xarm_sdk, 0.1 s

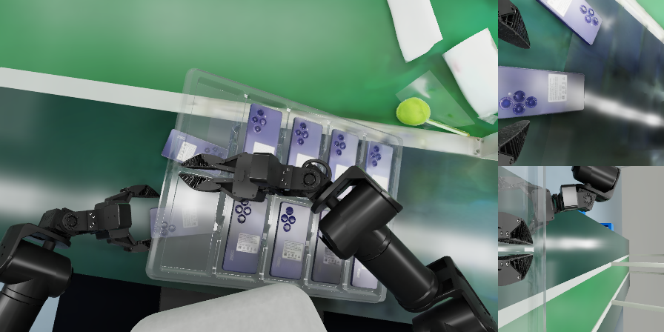R 326 118 249, 10 94 -33, 99 -10 0, 11. L 241 195 44, 12 -64 -76, -99 -16 -1, 92. Camera 216 -13 1011, 16 1 -99, 6 -100 0
right.set_servo_cartesian([326.3, 117.6, 249.1, 179.8, -71.0, 84.2])
right.set_gripper_position(103)
left.set_servo_cartesian([241.0, 195.3, 43.9, -179.1, -40.4, -81.1])
left.set_gripper_position(850)

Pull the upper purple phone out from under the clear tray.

right.set_servo_cartesian([326.3, 117.6, 249.2, 179.7, -71.1, 84.3])
right.set_gripper_position(3)
left.set_servo_cartesian([230.1, 190.7, 36.6, -179.8, -40.2, -82.3])
